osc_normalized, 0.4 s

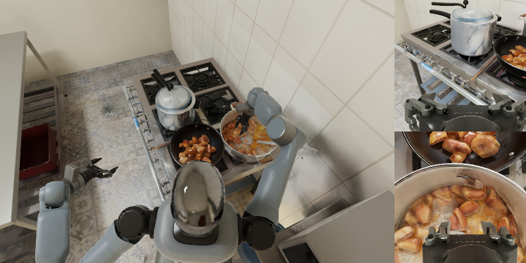R 616 -222 150, -5 15 -99, 91 41 2, 57. L 303 459 239, 76 -30 -58, -37 -93 -1, 103. Camera -139 0 1210, 57 2 -82, 7 -100 2

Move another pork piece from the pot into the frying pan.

[0.011, -0.082, -0.079, -0.017, 0.009, 0.036, -0.10, 0.000, 0.000, 0.000, 0.000, 0.000, 0.000, -1.00]
